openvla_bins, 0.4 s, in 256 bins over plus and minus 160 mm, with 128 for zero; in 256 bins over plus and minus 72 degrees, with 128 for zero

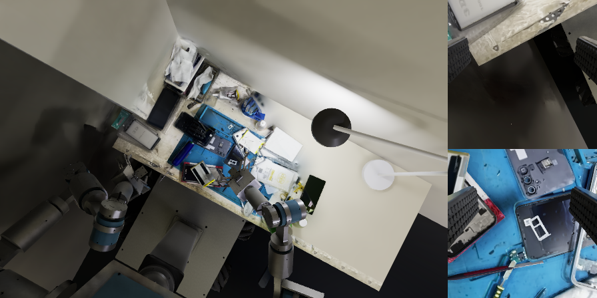R 11 53 1025, -32 -36 87, 74 -67 0, 75. L -309 64 948, -16 -20 97, 51 82 26, 85. Camera 1098, 0 -5 -100

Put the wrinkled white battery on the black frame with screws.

201 83 127 126 131 114 207 128 128 128 128 128 128 236
